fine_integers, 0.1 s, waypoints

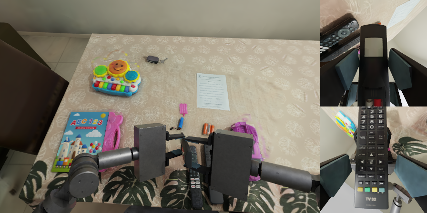R 463 -19 173, 30 86 -40, -82 2 -57, 69. L 497 6 126, 29 -87 -41, 82 1 57, 46. Camera 374 65 608, 48 1 -88, 2 -100 0
46275,-1884,17330,-16346,11585,3618,6874,49671,611,12641,16451,11502,-3695,4641

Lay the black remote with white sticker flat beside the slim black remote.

46268,-1791,17354,-16336,11557,3603,343,49667,612,12636,16499,11467,-3665,31
